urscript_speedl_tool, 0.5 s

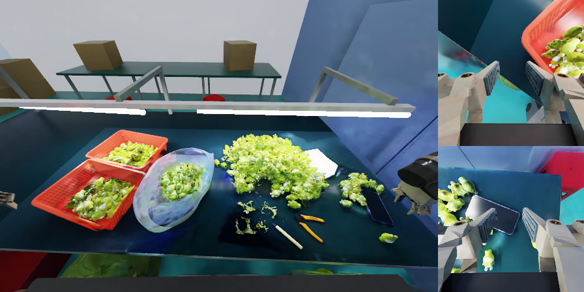R 746 559 270, 42 91 2, 5 0 -100, 42. L -786 511 236, -23 96 12, 83 14 54, 42. Base. Head 0 41. Camera 679, 0 66 75, 100 0 0

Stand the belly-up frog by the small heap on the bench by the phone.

speedl(in_tool([0.000, 0.000, 0.000, 0.00, 0.00, 0.00]), a=5) # right
rq_move(111) # right
speedl(in_tool([0.000, 0.000, 0.000, 0.00, 0.00, 0.00]), a=5) # left
rq_move(110) # left
set_base([-0.005, 0.050, 0.042])
set_head([0.00, 0.00])
